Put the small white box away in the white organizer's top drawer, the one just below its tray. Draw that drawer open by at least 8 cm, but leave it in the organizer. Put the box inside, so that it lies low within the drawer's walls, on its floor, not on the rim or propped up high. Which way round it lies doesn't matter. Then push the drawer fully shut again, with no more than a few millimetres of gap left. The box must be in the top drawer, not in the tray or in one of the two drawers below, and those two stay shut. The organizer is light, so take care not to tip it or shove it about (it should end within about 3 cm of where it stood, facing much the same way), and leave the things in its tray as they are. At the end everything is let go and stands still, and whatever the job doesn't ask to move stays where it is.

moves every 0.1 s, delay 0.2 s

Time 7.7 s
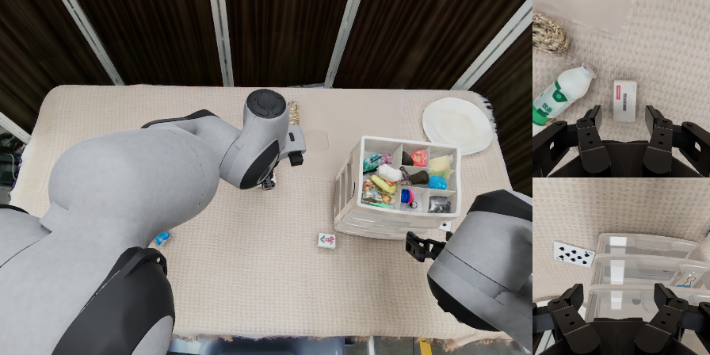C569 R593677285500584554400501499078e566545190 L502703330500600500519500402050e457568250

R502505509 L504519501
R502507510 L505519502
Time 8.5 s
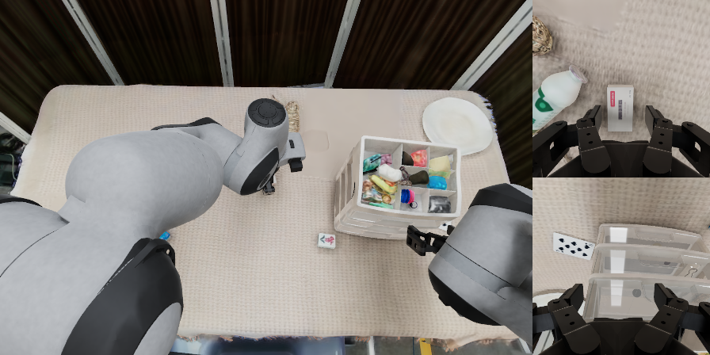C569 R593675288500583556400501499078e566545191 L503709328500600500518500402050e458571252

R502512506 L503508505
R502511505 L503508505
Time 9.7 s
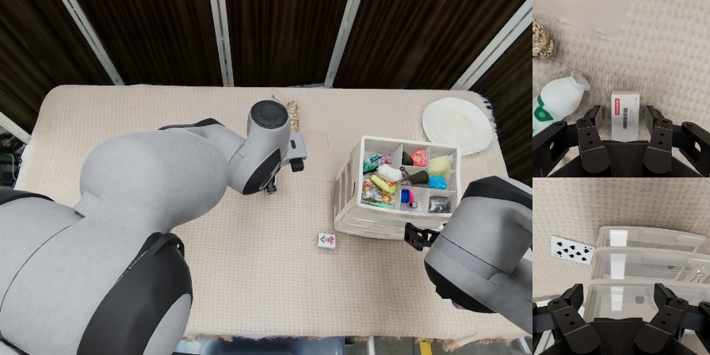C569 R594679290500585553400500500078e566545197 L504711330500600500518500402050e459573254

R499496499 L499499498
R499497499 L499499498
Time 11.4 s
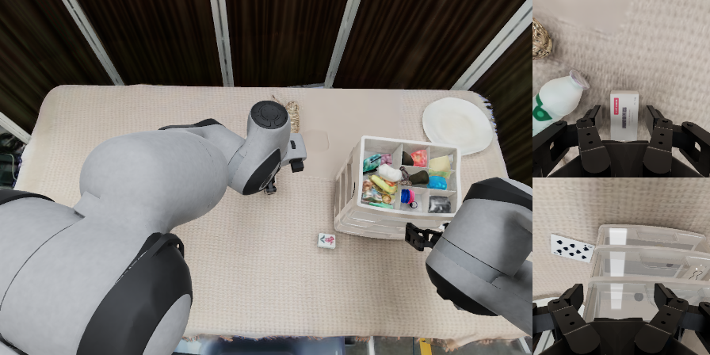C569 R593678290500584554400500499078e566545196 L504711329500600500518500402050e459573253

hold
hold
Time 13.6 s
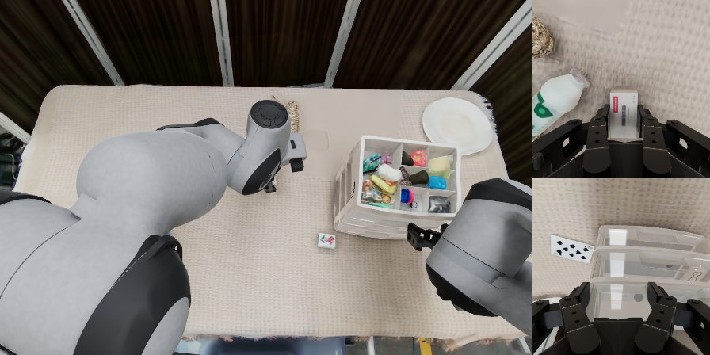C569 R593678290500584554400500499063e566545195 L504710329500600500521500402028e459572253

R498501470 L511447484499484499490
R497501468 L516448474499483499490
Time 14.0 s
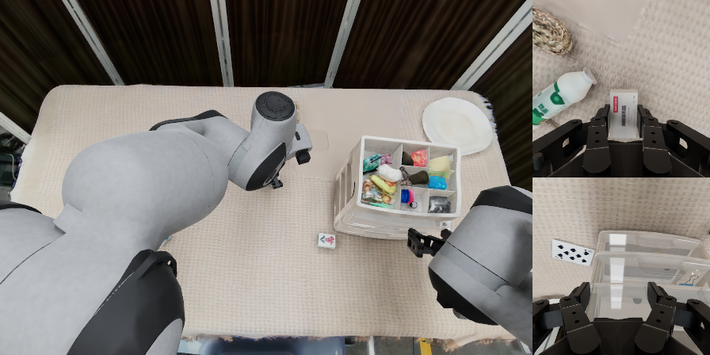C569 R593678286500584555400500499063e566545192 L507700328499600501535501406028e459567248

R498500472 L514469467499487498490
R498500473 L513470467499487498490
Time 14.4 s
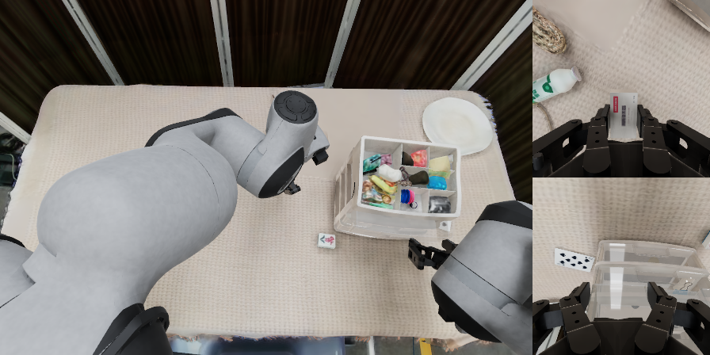C569 R592678280499584555400500499063e567544187 L513691320498600501548501412028e459561240

R498500474 L513472469499488498490
R498500473 L515469467499487498490
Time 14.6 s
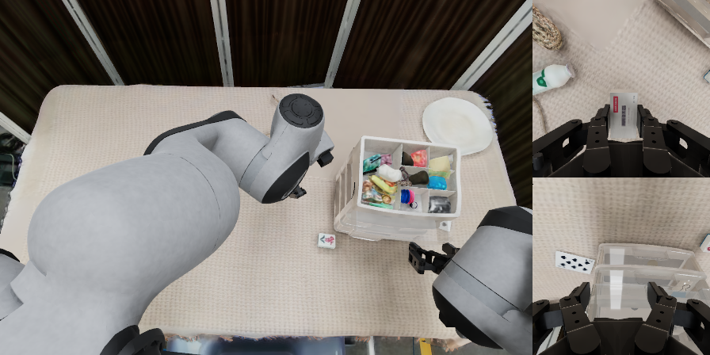C569 R592678278499584555400500499063e567544185 L516688316498600501554502416028e460559237

R497500472 L515468465499486498490
R497500471 L518465462499484498490
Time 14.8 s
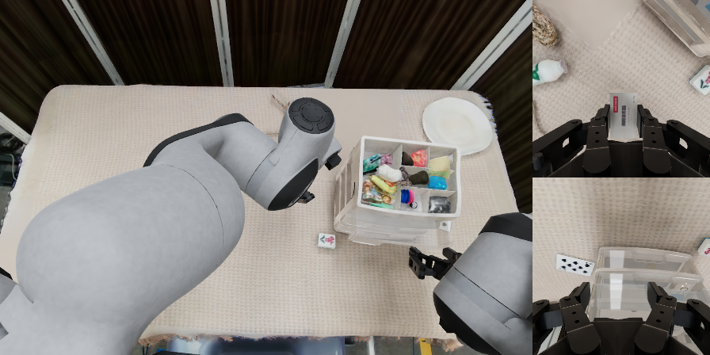C569 R592678276499584554400500499063e567544182 L518685312498600501559502419028e460557233

R498500474 L514471468499488498490
R498500475 L515470467499488498490
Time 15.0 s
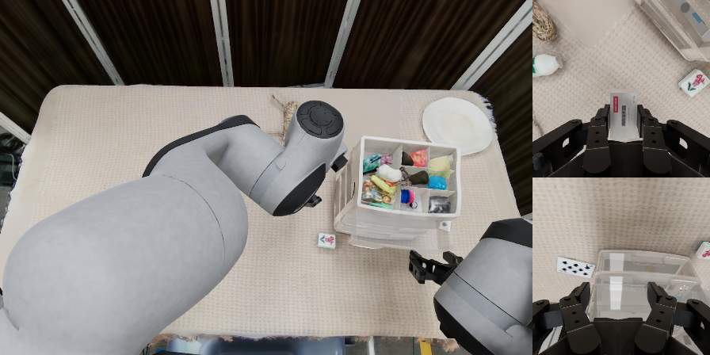C569 R592678274499584554400500499063e568545180 L521681309498600501565502424028e459555230

R498500476 L515469465499486497490
R498500475e511505472 L518467462499484497490
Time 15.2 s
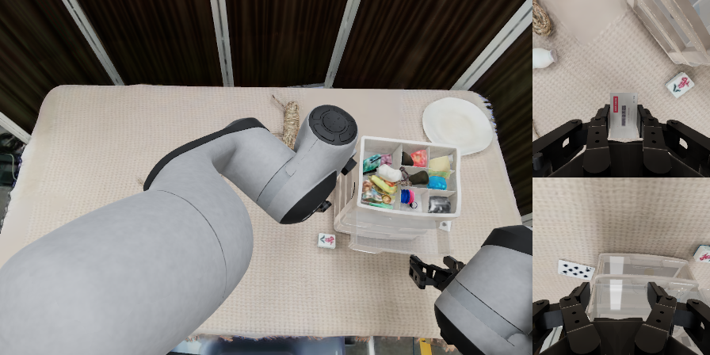C569 R591678272499584554400500499063e568545178 L524678305498600501569503427028e459554227

R498500478e512504475 L513472468499488497490
R498500482 L517472467499487498490
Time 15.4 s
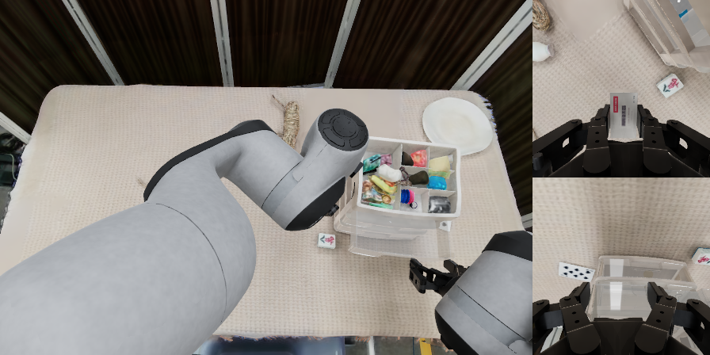C569 R591678270499584555400500499063e568545176 L527675301498600501574502433028e459553224

R498500486 L520472467498485498490
R499500488 L525471465498483498490
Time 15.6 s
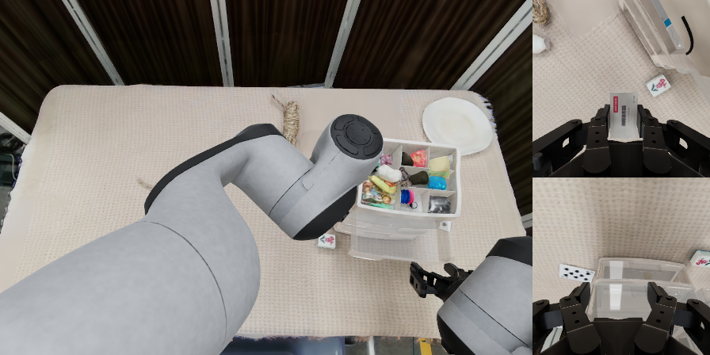C569 R591678268499584555400500498063e569545174 L530671297498600502578503437028e458551222

R499500490 L533473466498482497490
R499500490 L539474469498481497490
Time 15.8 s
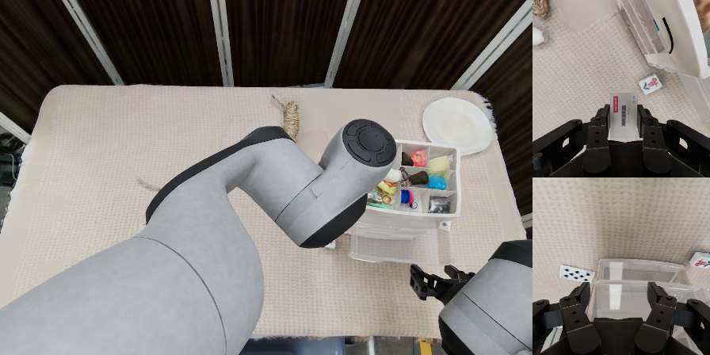C569 R591678268499584555400500498063e570545173 L533669293497600502583503444028e458551219

R499500490 L540477474498482497490
R499500492e509502493 L543482479498482497490
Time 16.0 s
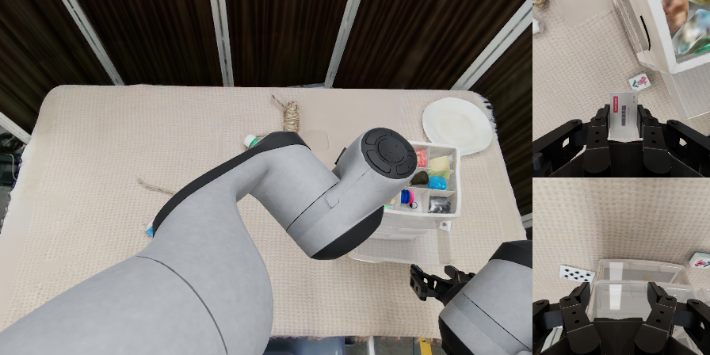C569 R591678267499584555400500499063e570546172 L538666288498600502588503452028e458550217

R499500495e509502496 L546488485498482498490
L549493489497482498490
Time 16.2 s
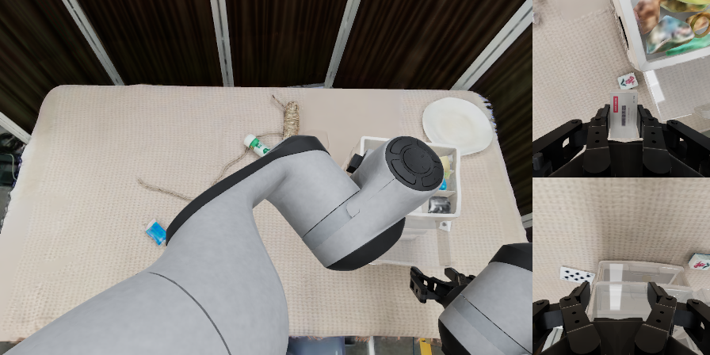C569 R591678266499584554400500499063e571546171 L543663285498600502592502460028e459550217

L539498494497487499490
R501500503 L536501498497490499490
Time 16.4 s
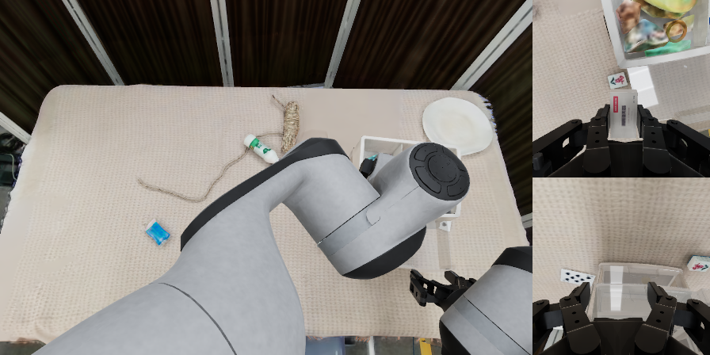C569 R590678265500584554400500499063e573546170 L549661282499600502595502469028e461551217

R501500503 L532502500498491499490
R501500503 L530501501499491499490
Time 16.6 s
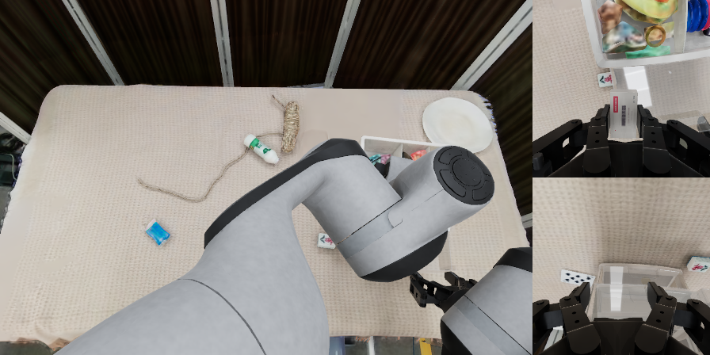C569 R590678265500584554400500499063e573546170 L555662281499600501597501475028e464552219

R501500503 L528499500499492500490
R501500503 L524498500499494500490
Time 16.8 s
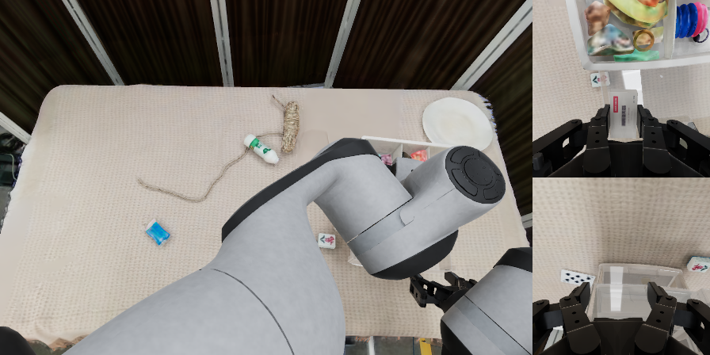C569 R590678265500584554400500499063e573546170 L559663281500600501598500480028e466554221

R501500503e506500505 L520497501499496500490
R501500503e507500505 L516496502500496500490
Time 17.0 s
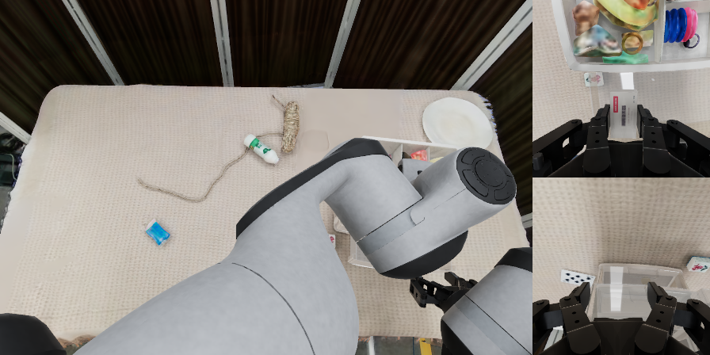C569 R590678265500584554400500499063e573546170 L562663281500600500599500483028e468555222

R501500503 L514496502500497500490
R501500503 L513496501500497500490
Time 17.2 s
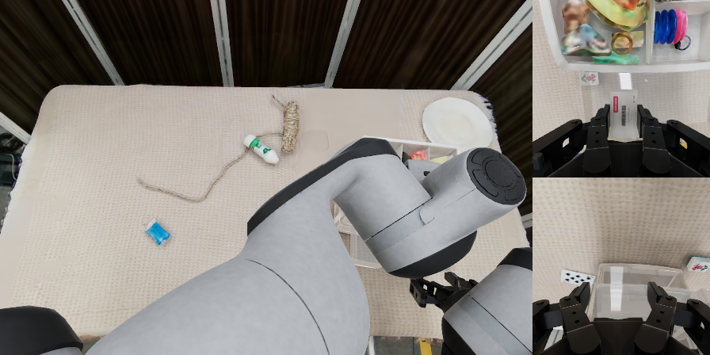C569 R590678265500584554400500499063e574547170 L564663281500600500599500485028e469556223

R501500502 L514496500500497500490
R501501502 L514497500500497500490
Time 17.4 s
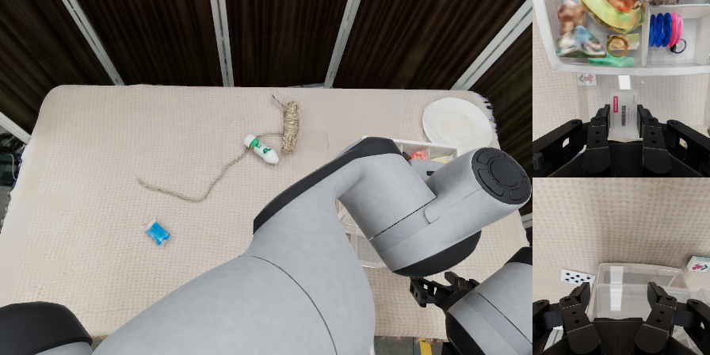C569 R591678265499584554400500499063e575547170 L566664281500600500599500487028e470557223

R501501502 L511497501
R501501502 L508496501
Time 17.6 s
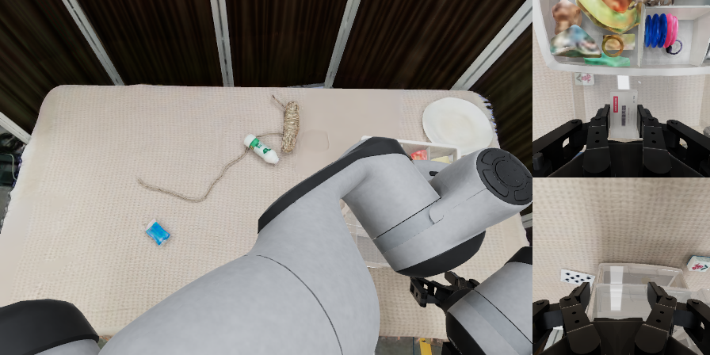C569 R591678265499584554400500499063e575547170 L567664281500600500599500489028e471557224

R501501502 L505496502
L503495502
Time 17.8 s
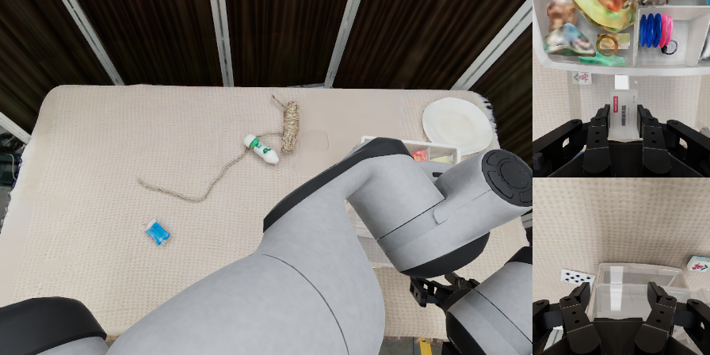C569 R591678265499584554400500499063e575547170 L568664281500600500599500490028e472558224

L503495501
L503495501
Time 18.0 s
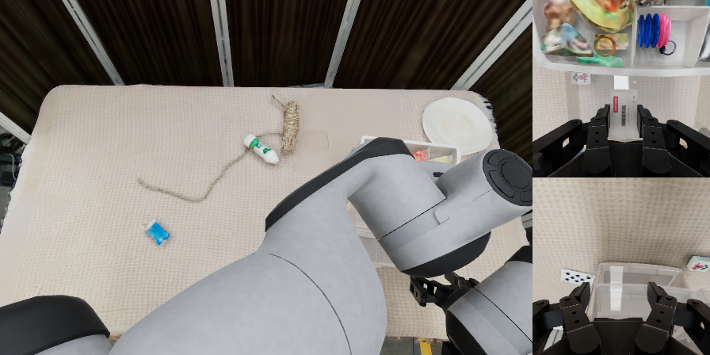C569 R591678265499584554400500499063e575546171 L568664281500600500599500490028e472558224

L503496501
L502497501
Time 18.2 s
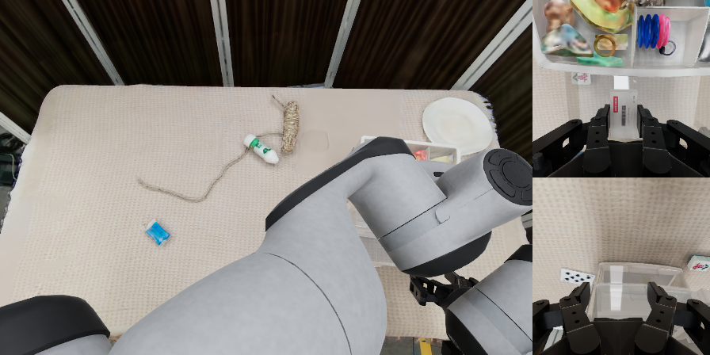C569 R591678265500584554400500499063e575546171 L569663281500600500599500490028e472558224

hold
hold
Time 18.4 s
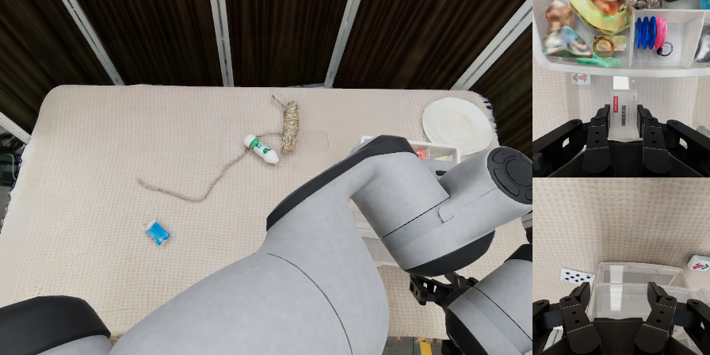C569 R591678266499584554400500499063e575546171 L569663281500600500599500490028e472558224

hold
hold
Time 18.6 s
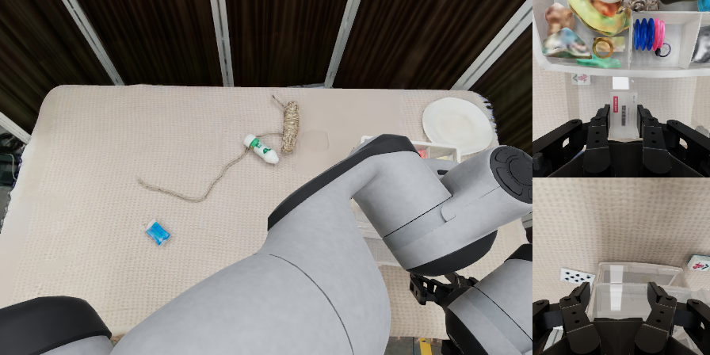C569 R591678266499584554400500499063e575546171 L569662281500600500599500490028e472558224

hold
hold
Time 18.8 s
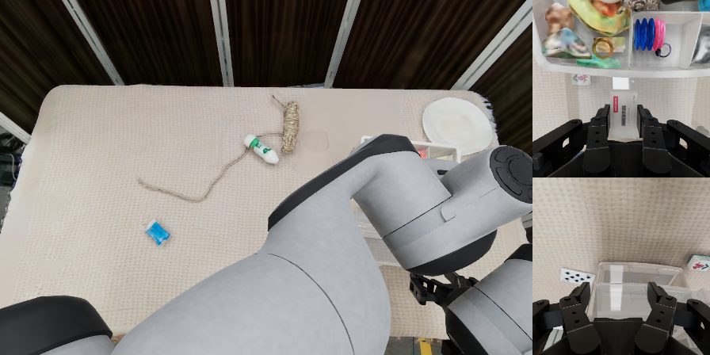C569 R591678266499584554400500499063e575546171 L569663281500600500599500490028e472558224

hold
L500503499
L500506499
L500509499
L500511499
L500512500
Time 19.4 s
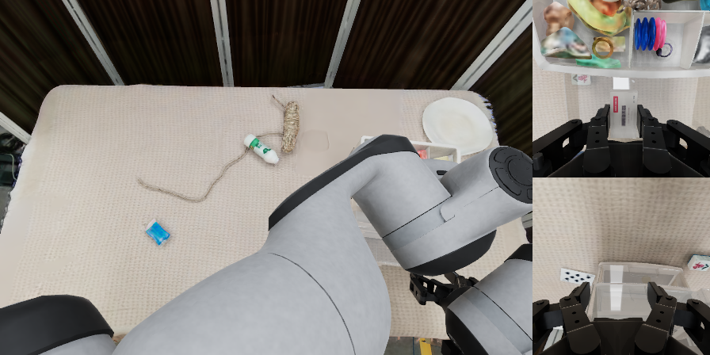C569 R591678266499584554400500499063e575546171 L569664281500600500599500490028e473558224

L501512500
L501512500
